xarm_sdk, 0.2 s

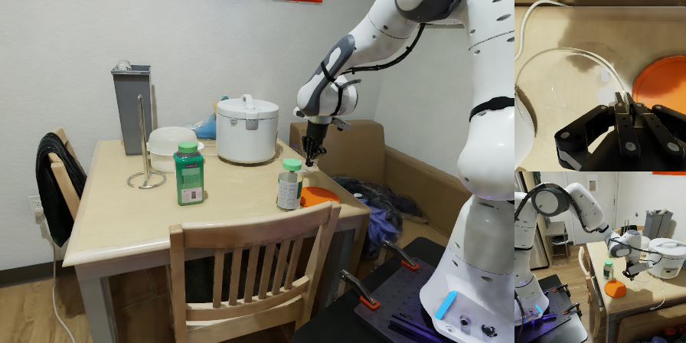R 586 -208 93, 11 -4 -99, -94 31 -12, 8. Camera -59 642 516, 67 -62 -41, -66 -75 6
arm.set_servo_cartesian([586.0, -208.2, 92.8, -173.1, -0.4, -108.2])
arm.set_gripper_position(81)

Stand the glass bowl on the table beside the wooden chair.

arm.set_servo_cartesian([621.5, -224.9, 81.4, -173.2, -0.1, -108.3])
arm.set_gripper_position(2)
